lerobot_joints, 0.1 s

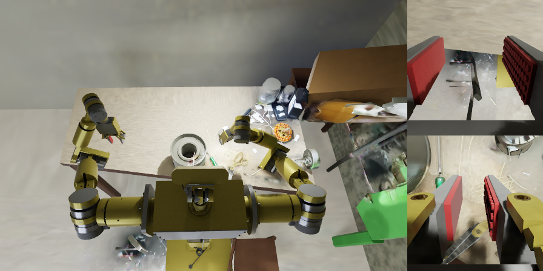R joints -44 94 -151 114 38 -123 -123, 420 -148 196, 21 10 -97, 45 -89 0, 18. L joints -139 -70 117 -115 -61 142 -58, 406 428 245, -2 0 -100, -2 -100 0, 48. Camera -164 9 1372, 47 -3 -88, -3 -100 2
{"right_j1.pos": -44.0, "right_j2.pos": 93.9, "right_j3.pos": -151.5, "right_j4.pos": 114.1, "right_j5.pos": 37.5, "right_j6.pos": -123.1, "right_j7.pos": -123.0, "right_grip.pos": 22, "left_j1.pos": -138.9, "left_j2.pos": -70.0, "left_j3.pos": 116.8, "left_j4.pos": -115.1, "left_j5.pos": -61.2, "left_j6.pos": 141.9, "left_j7.pos": -57.6, "left_grip.pos": 58}

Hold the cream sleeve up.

{"right_j1.pos": -44.0, "right_j2.pos": 93.9, "right_j3.pos": -151.5, "right_j4.pos": 114.1, "right_j5.pos": 37.5, "right_j6.pos": -123.1, "right_j7.pos": -123.0, "right_grip.pos": 24, "left_j1.pos": -139.0, "left_j2.pos": -69.9, "left_j3.pos": 117.1, "left_j4.pos": -115.0, "left_j5.pos": -61.5, "left_j6.pos": 141.6, "left_j7.pos": -57.8, "left_grip.pos": 60}
